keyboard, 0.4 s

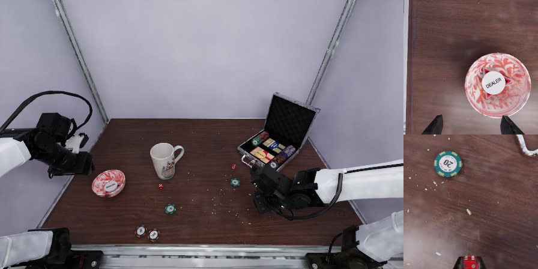R 205 603 373, -12 85 50, 94 -6 33, 14. L -400 501 420, -1 91 41, 100 0 3, 57. Camera 652, 0 63 77, 100 0 0

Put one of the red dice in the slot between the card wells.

R> d23 r29 w115 k2 q9 j2 x14 L> x1
